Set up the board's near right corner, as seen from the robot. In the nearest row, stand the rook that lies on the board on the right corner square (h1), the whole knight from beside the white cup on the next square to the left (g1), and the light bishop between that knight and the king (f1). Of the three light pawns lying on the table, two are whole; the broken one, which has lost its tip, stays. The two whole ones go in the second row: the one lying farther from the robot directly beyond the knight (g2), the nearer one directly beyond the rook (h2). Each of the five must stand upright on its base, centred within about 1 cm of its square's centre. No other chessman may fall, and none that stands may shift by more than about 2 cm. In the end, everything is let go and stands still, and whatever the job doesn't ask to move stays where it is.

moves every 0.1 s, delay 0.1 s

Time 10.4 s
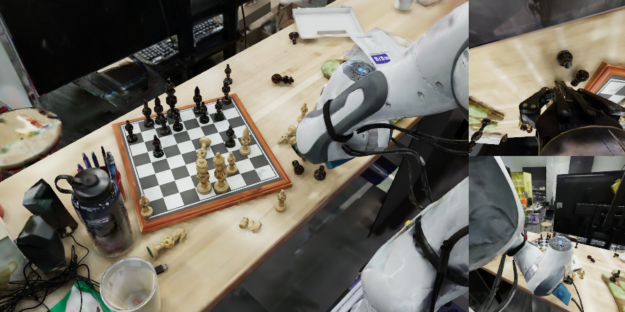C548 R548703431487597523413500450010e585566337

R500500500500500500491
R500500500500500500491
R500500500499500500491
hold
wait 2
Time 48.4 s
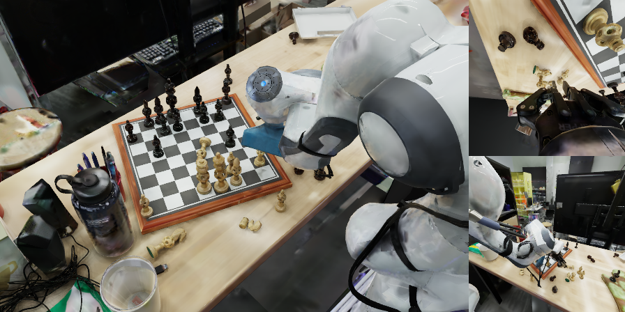C548 R537689446525582551409501542024e559568329

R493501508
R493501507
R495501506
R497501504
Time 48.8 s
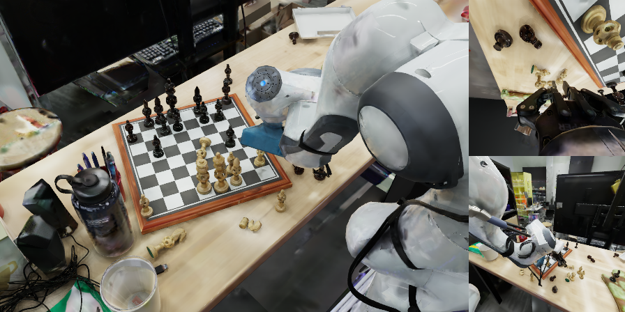C548 R536689447524582552409500541024e560568331

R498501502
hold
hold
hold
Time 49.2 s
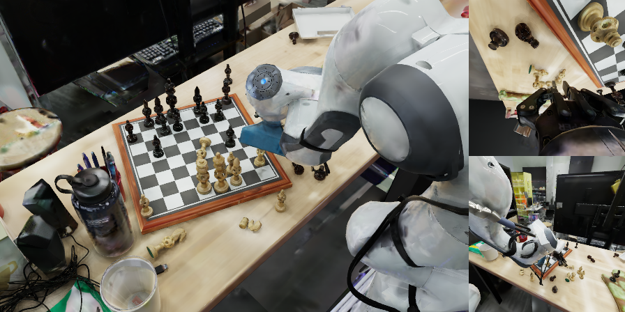C548 R535690448523583552409499541024e560567333

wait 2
R501499500
R501499500
R501499500
R501499500
R501499500
R500496501499494495512
R498493502497488491512
R497492502495482487509
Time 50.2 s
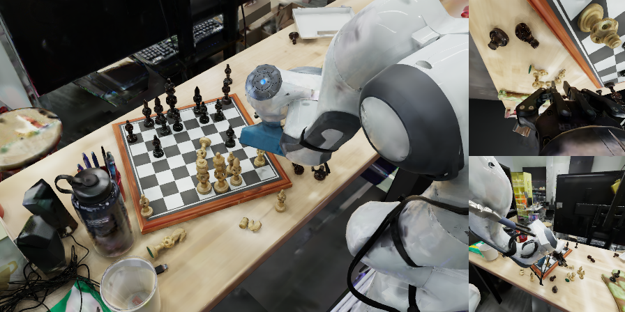C548 R535690448523582552407502537036e560567333

R497491502494479485500
R499492501493478484500
R501493500492478483500
R502494500492478482500
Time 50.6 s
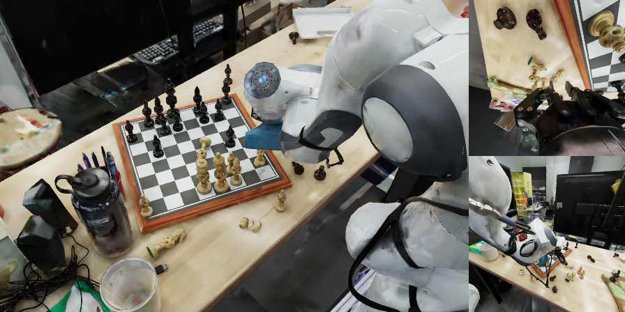C548 R533688449522582553403516516037e561567332

R502495500491478482500
R501496500491478483500
R501497500490478483500
R500498500490478483500
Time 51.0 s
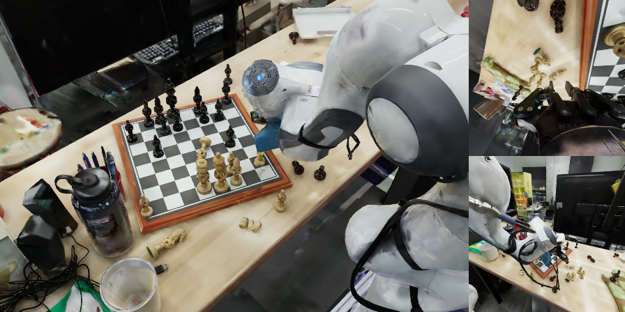C548 R533686449523581554406533492037e562567332

R500499499490478483500
R499499499489478484500
R499500499489479484500
R499500500489479484500
